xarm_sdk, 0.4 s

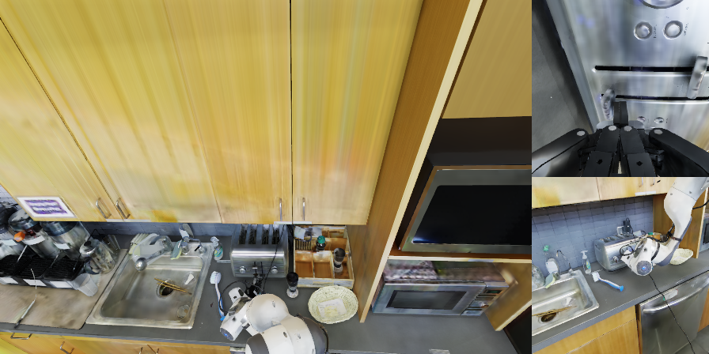R 706 185 79, 90 -33 -27, 26 -8 96, 0. Camera -2 37 1286, 79 9 -61, 6 -100 -7
arm.set_servo_cartesian([706.1, 184.6, 78.5, 105.6, 0.7, 69.9])
arm.set_gripper_position(0)

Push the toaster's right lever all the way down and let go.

arm.set_servo_cartesian([697.5, 191.0, 147.1, 105.2, -0.2, 71.0])
